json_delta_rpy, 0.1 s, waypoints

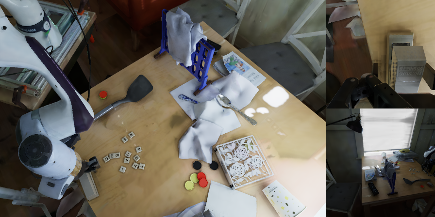R 422 -490 14, -2 2 -100, 72 70 0, 69. Camera 727 -548 820, -13 43 -89, 96 29 0

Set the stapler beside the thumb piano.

{"arm": {"position": {"x": 2.7, "y": -3.3, "z": -2.3}, "rotation": {"roll": -1.2, "pitch": -1.0, "yaw": 0.0}, "grip": 0.77}}
